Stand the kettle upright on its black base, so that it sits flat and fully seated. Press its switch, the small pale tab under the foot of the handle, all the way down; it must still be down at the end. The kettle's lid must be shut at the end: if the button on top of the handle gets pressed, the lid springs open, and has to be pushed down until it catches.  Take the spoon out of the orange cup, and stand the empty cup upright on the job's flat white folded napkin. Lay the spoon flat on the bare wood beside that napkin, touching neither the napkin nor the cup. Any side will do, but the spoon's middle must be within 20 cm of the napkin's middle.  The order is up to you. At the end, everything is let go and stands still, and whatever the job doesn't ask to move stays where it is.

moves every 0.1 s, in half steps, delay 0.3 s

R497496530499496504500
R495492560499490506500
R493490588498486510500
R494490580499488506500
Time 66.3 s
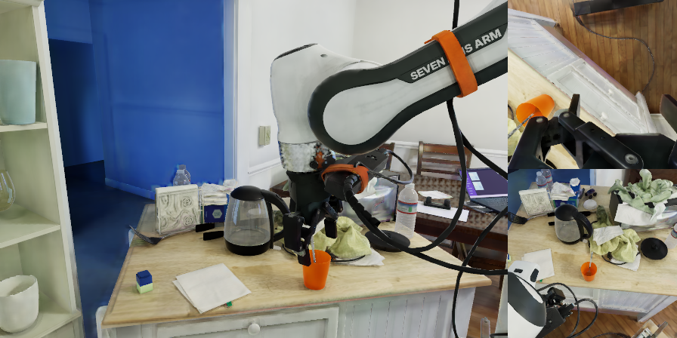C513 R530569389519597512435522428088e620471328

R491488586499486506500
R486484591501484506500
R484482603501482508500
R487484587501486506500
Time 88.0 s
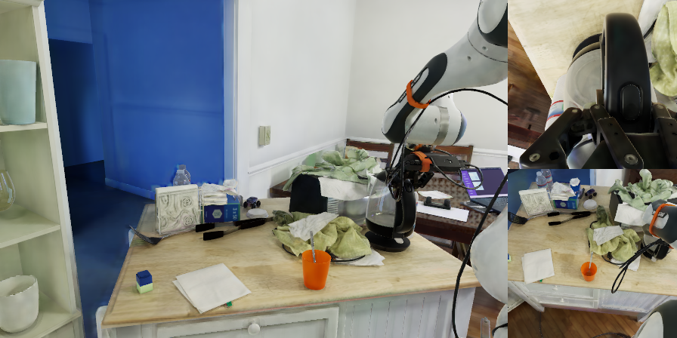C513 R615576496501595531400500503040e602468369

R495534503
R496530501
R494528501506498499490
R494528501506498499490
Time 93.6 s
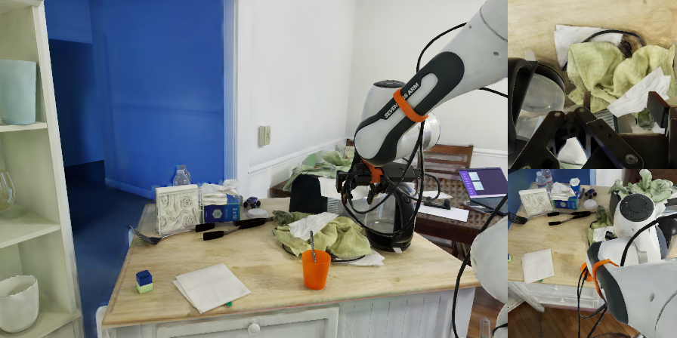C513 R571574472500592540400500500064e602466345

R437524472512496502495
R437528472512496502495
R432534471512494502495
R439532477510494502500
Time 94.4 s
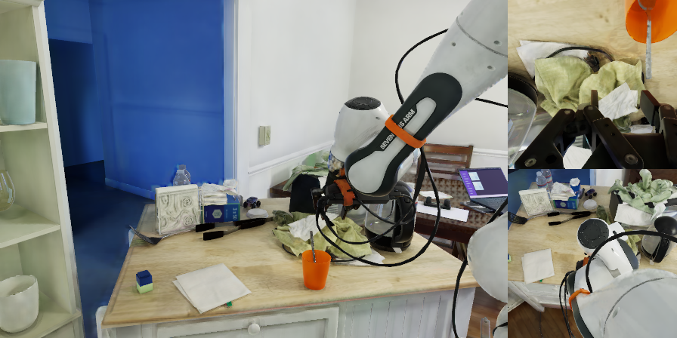C513 R552581462501589546400502498050e597466344

R459518492505494505500
R464516495505494505500
R468512495505494505500
R470512495503494505500
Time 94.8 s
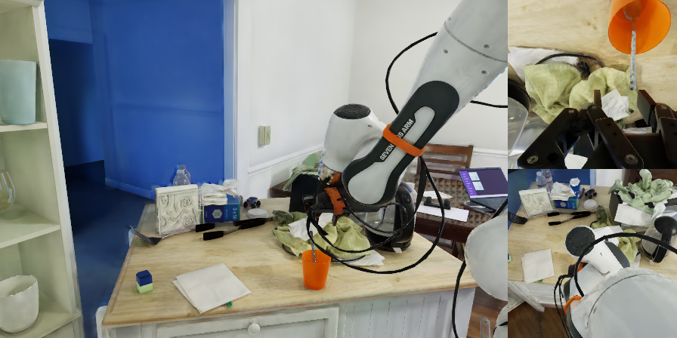C513 R547584460501588548400502498045e594466345

R468512495503494505500
R468512495503494505500
R472508498503494505500
R476506500503494505500
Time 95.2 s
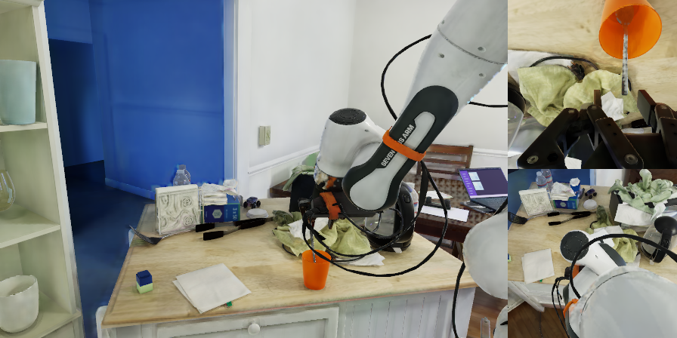C513 R545585459501587548400502498045e593466346

R479504503503494505500
R481502503503494505500
R481502503501494504500
R481502503501494504500
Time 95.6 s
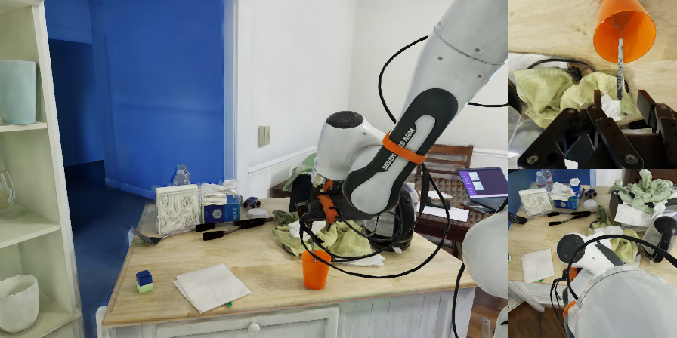C513 R544586458501587549400502498045e592466347

R484502502501496504500
R490502502
R493500503
R497498504
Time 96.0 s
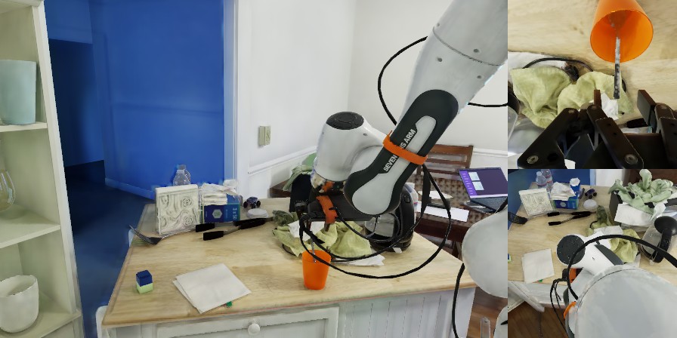C513 R542587458499587550400501496045e592466347

hold
hold
hold
hold
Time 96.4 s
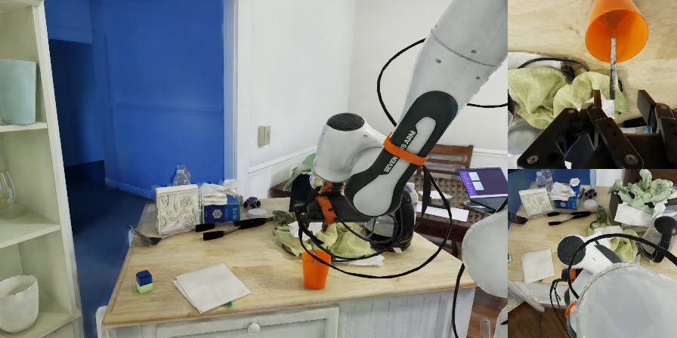C513 R541587458498587550400500495045e592466348

hold
R502524512500502500495
R500548526500506500495
R498566538498506500492
R493578545495504503500
R488564539495502505500
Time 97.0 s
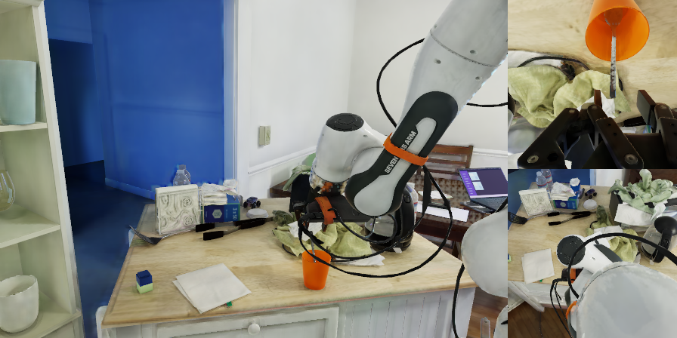C513 R542587459499586551400501496042e591466350

R487548532495500505500
R487528520
R488512510
R491502505500500500464
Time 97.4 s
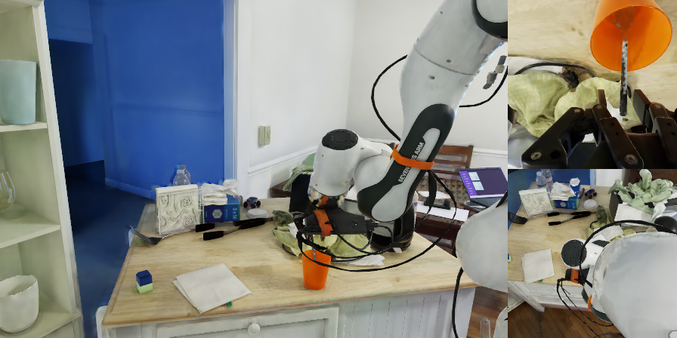C513 R543598465500586550400501498036e591468363

R494498499502500498464
R498498500502500498467
R500500498500500498477
R502500500500500498488
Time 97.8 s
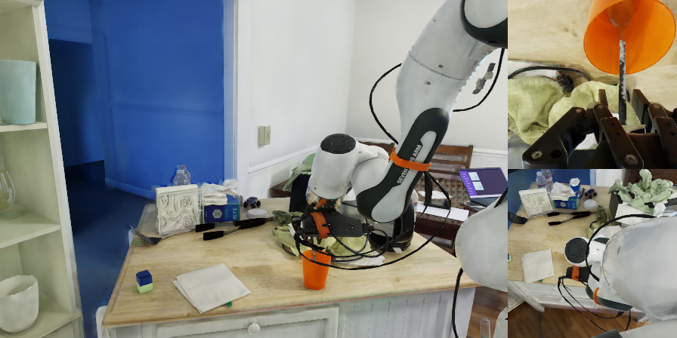C513 R541599466498587549400499498023e592469369

R502500500500500498492
R502500500500500498492
R502500500500500498492
hold
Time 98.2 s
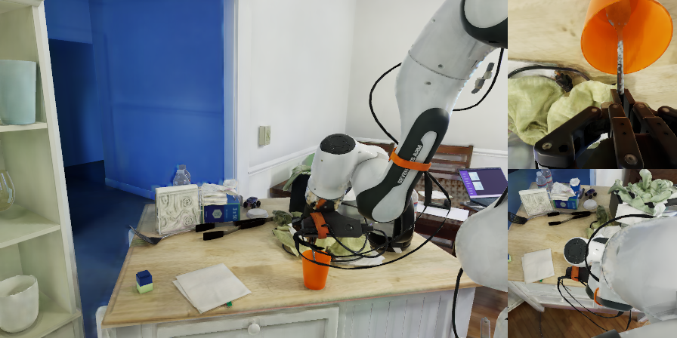C513 R541599466498587550400499498008e592469369

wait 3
R501468506
R500438514
R501404518
R504382517
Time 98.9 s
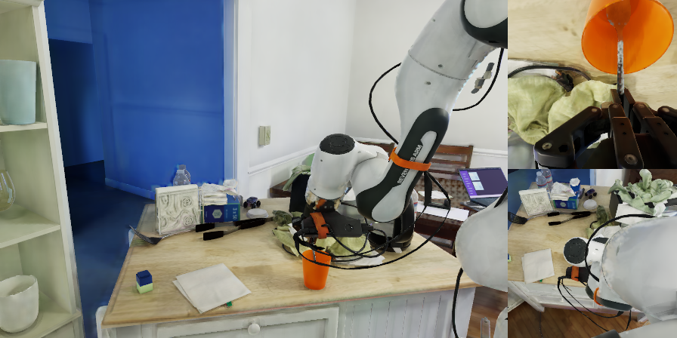C513 R541599466499587549400500498008e592468367

R508366511505498497492
R513358506505498497492
R516394500
R516432498
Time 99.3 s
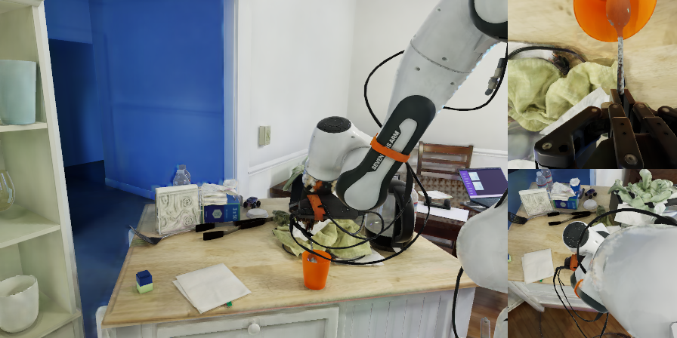C513 R539586471498588548400499498008e591467360

R515470496
R515490496
R515498496
R511498496
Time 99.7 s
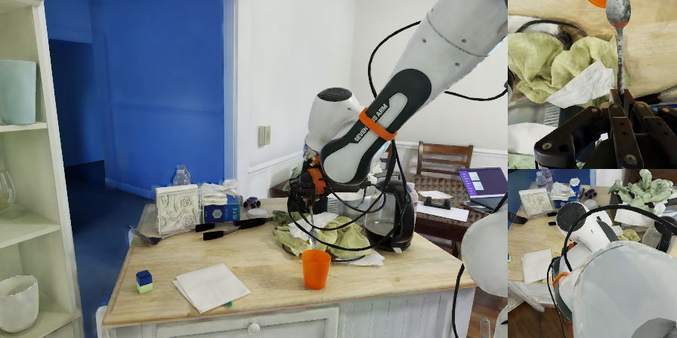C513 R539573471499586550400500498008e591466350

R507496495
R503496494
R501494496
R500496498
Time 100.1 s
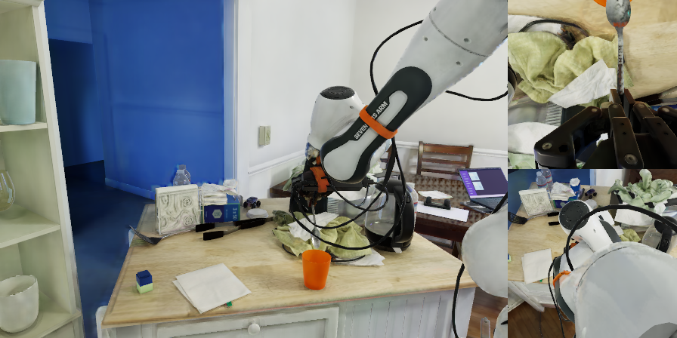C513 R541573471499587549400500498008e592466349

hold
hold
hold
hold
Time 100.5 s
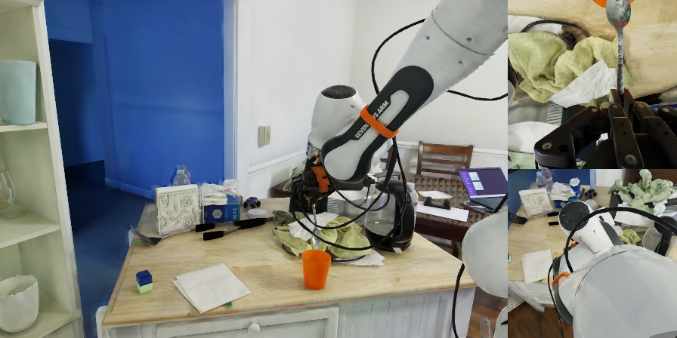C513 R541573471499587550400500497008e592466348

R473512506486498498492
R444522512474496498492
R439522515472496498492
R419530526466494497492
R414544535460492496492
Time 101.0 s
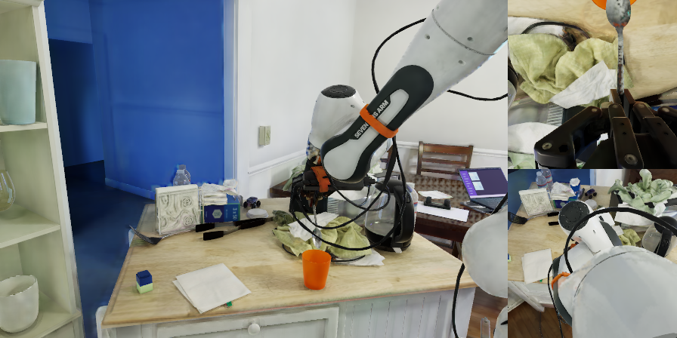C513 R540573469500589546400501497008e592466350

R428540536466494497492
R421550539462494498492
R419560538456492497492
R414570535450492496492
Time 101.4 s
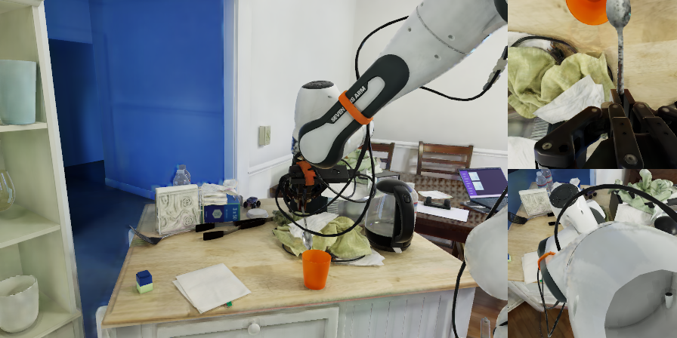C513 R531576470501595532400503494008e590467359

R409578539448492498492
R413588539446492498492
R419596540446492498492
R440576537460494500492
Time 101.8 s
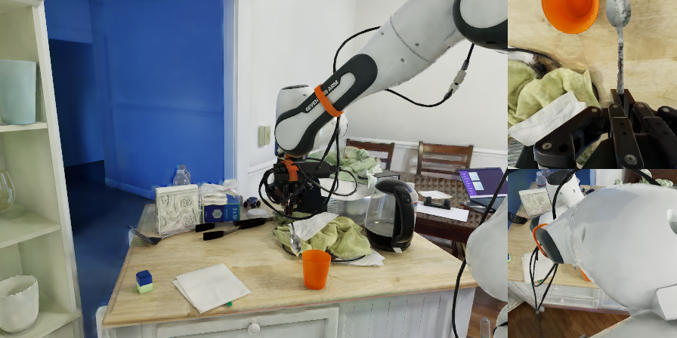C513 R522583471503599512401504489008e586472375

R442578538462496500492
R444580534460496498492
R453564531466498497492
R450574533462498498492
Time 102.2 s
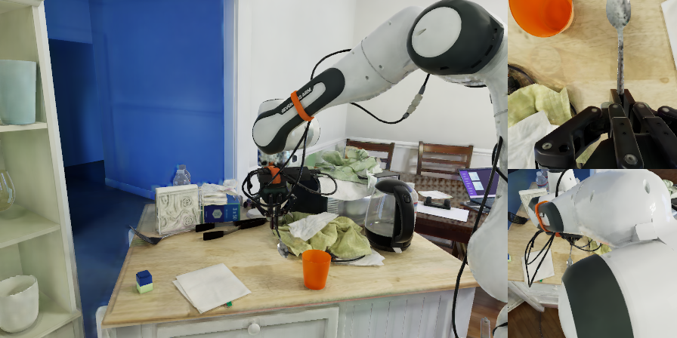C513 R514594472505599490401503484008e581482393

R455582532458496498492
R465568531468498497492
R470574536478502499492
R479574533488504498492
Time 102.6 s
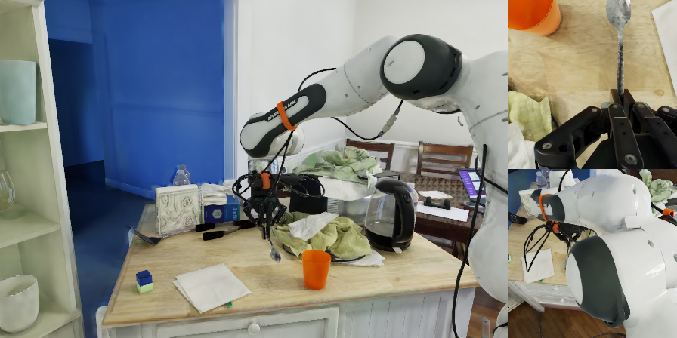C513 R508602472508596472402502480008e577493405

R485568530494504499492
R492554525
R496546524
R500542524
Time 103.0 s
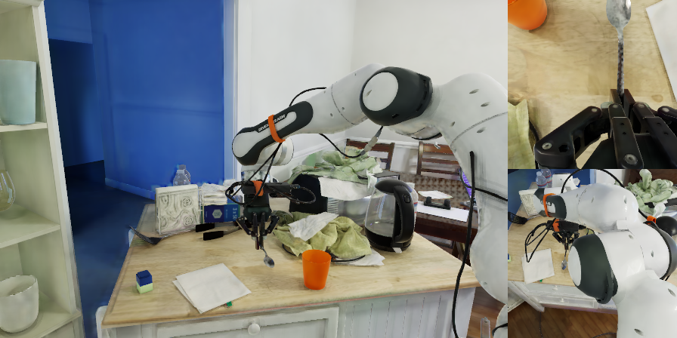C513 R505610474508593464402500479008e573504412

R502542527
R502544527
R502544527
R500544526
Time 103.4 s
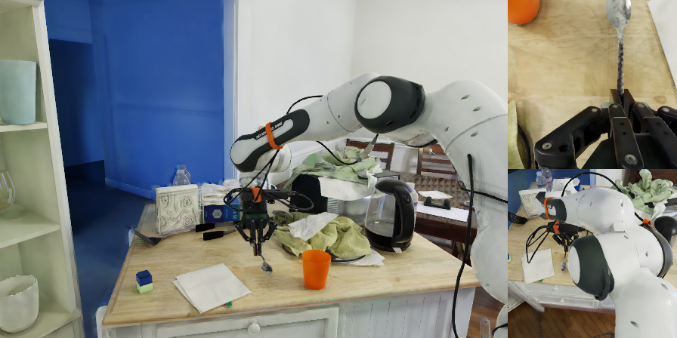C513 R504615474508592462402499479008e572507414

R500544528
R500542528
R499536530504504499492
R499532530504504499492
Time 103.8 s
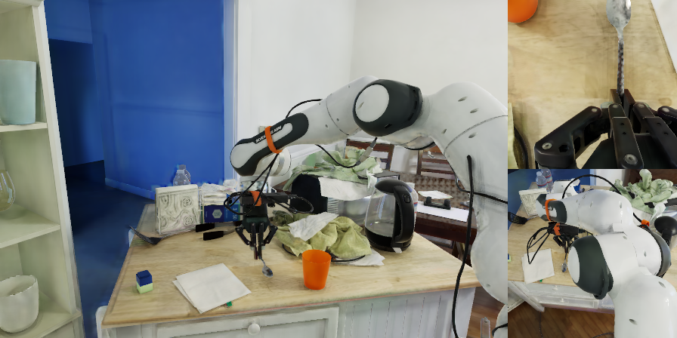C513 R504617473508592461402500479008e571509415

R499528530504504499524
R502526529504504499524
R502526529504504499523
R502526527504504499514
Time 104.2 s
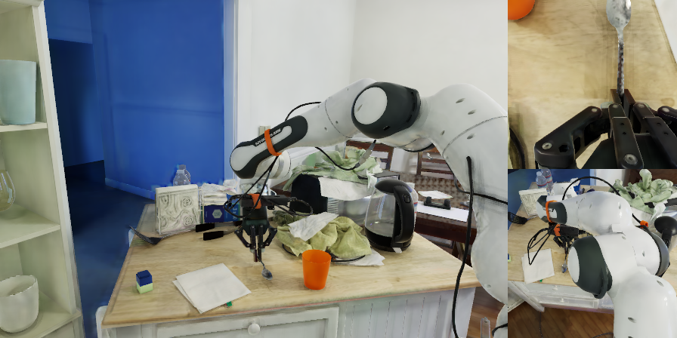C513 R504619473508592461402499479009e571510415

R502524525
R501520518
R500512512
R499502506
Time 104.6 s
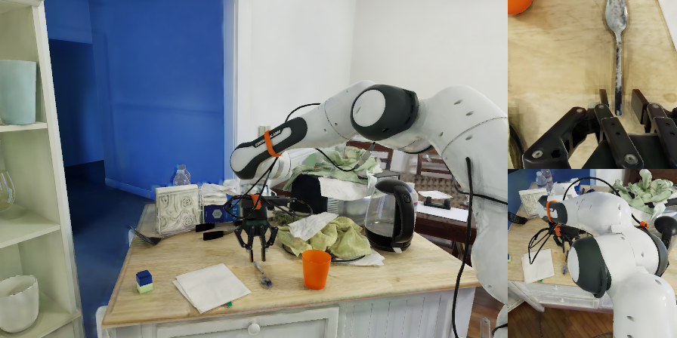C513 R504621475507592462402499480032e571511416

R500500500500500500500
R500500500
hold
hold
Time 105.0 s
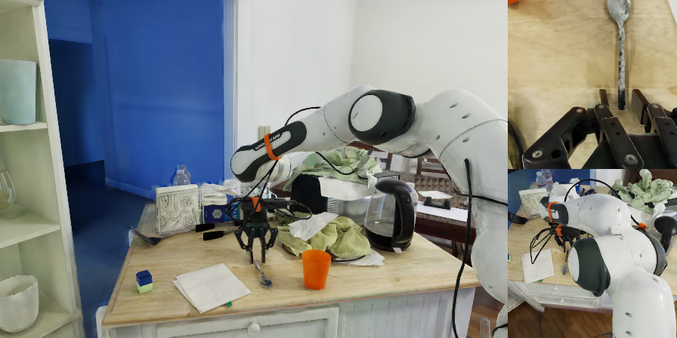C513 R504622477507592462402499480032e570513417

R503500496
R503500496
R503500496
R503500496
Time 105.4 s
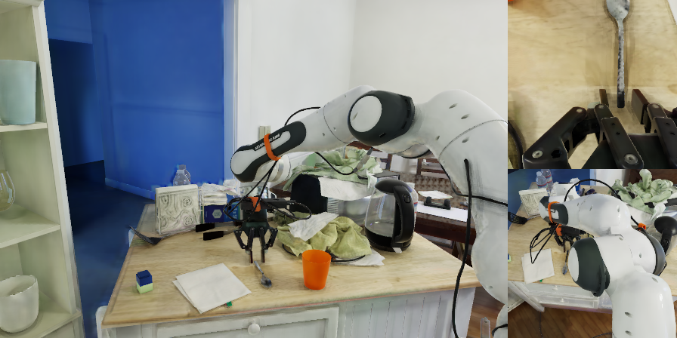C513 R504622477507592462402499481032e570512416

R503500496
R503500496
R503470507507508497500
R502442516515516494500
R516416504521522493500
R530396488526526490500
R556390454528528488500
R578390425528530486500
R591406409528530488500
R600422402526530490500
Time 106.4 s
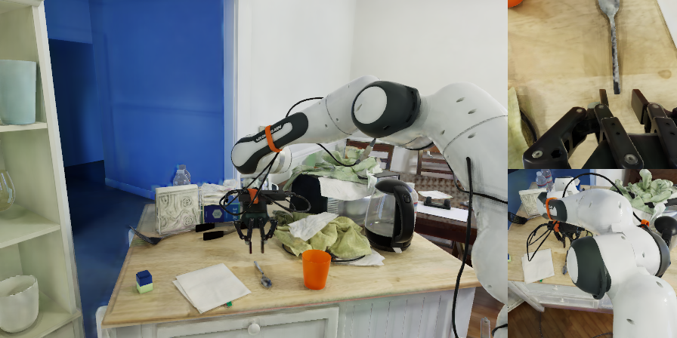C513 R503614480505595469401502489032e571507413

R593442409522526491500
R595460407519526493506
R590472411519526495506
R584478416519524497505
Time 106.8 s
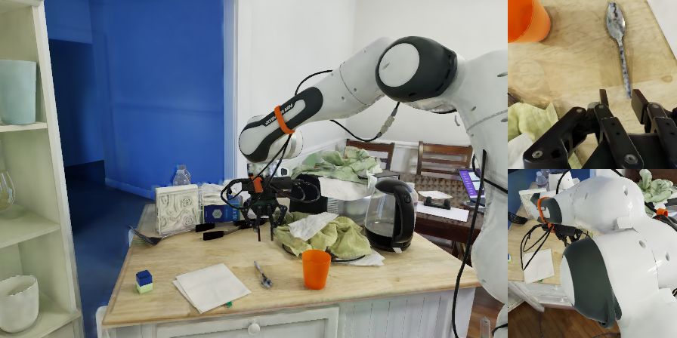C513 R512601472508598482400509502032e577488399

R576484423517522496508
R567488431514520498508
R559492442512518498506
R550496451512514500500
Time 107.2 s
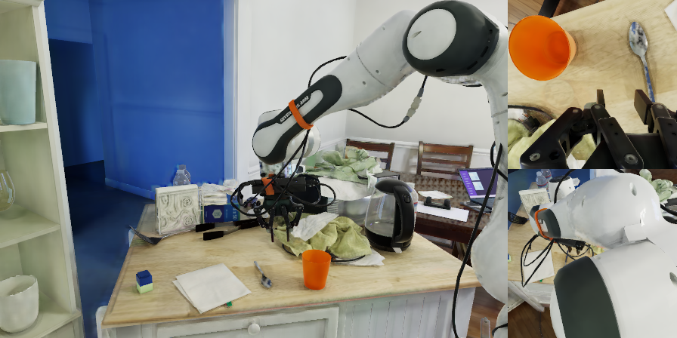C513 R522598463510599489401512511040e581478387

R543496458510512500500
R538496463510512500500
R535494467508512499500
R535494471508510499500
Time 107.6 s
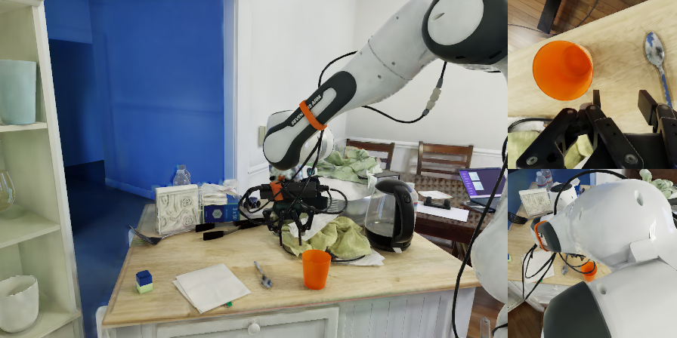C513 R527599458511599493402512517046e584474380

R534494473508510499500
R530494474508508499500
R526492478508508499500
R521492481506506499500
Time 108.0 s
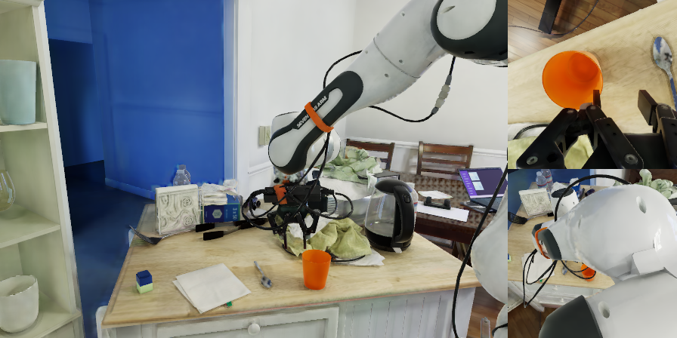C513 R530599455511599494403512519046e585472377

R521492485506506499500
R518492487506506499500
R518492487506506499500
R516492488504504499500
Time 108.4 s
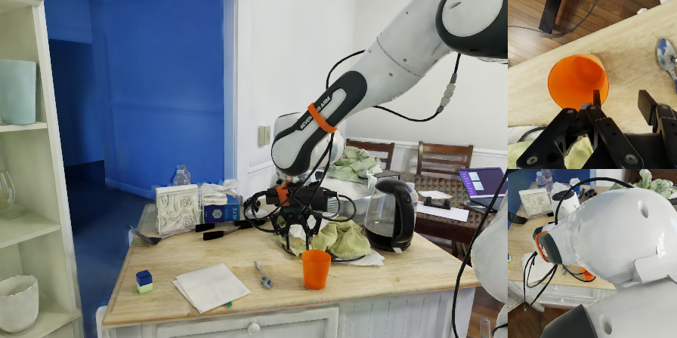C513 R531599454511599495403512520046e585472375

R513494492
R509496495
hold
hold
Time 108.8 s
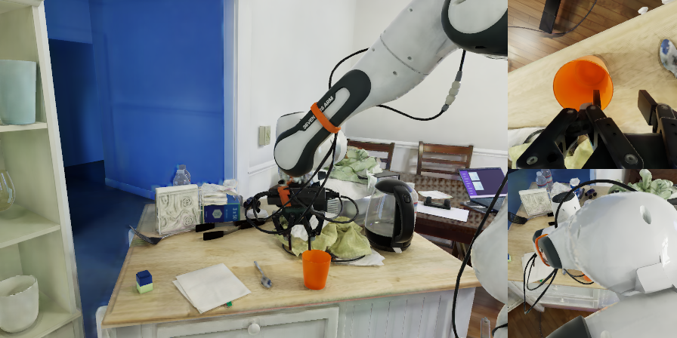C513 R532598453511599497403512523046e586471373

R496504501
R495504503
R495504503
R495504503
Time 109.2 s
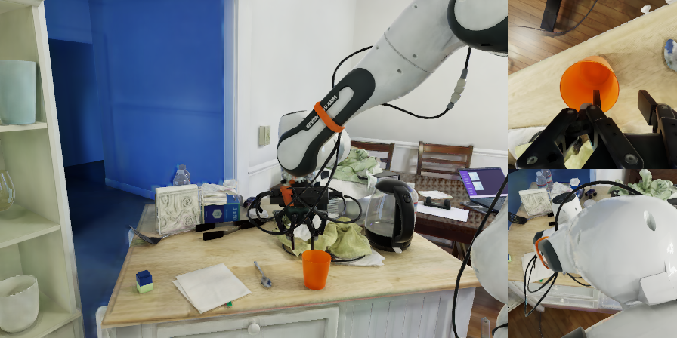C513 R533598452511599497403512523046e587470372

R495504503
R495504503
R495504503
R495502503
R495502503
R497500504
R497500504
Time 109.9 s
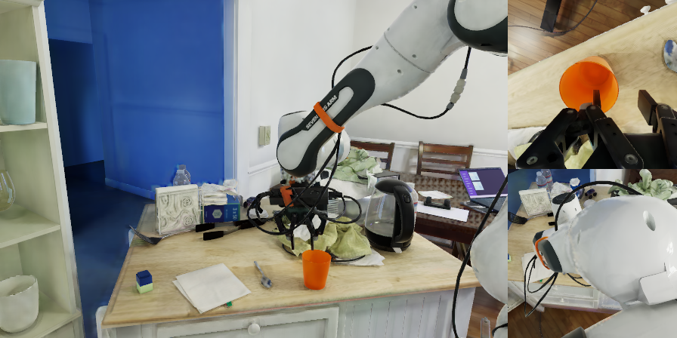C513 R533598452511599497403512523046e587470372

R497498504
R497498504
hold
hold
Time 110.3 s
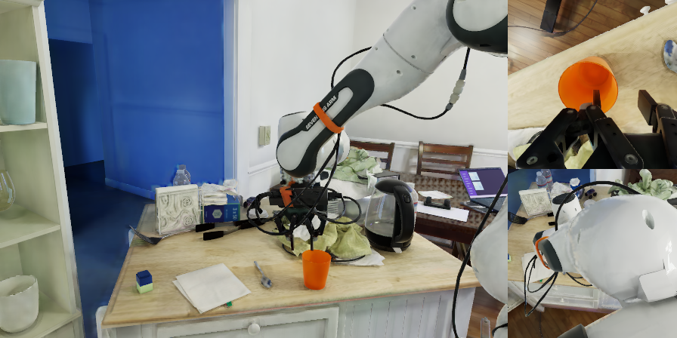C513 R533598452511599497403512523046e586470372

hold
hold
hold
R502516498
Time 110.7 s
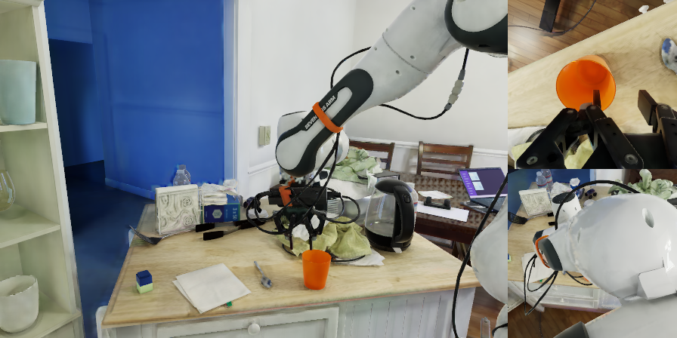C513 R533598453511599497403512523046e586471373

R504534499
R504548499
R502558500
R502554500
R504546499
R506528499
R506514499
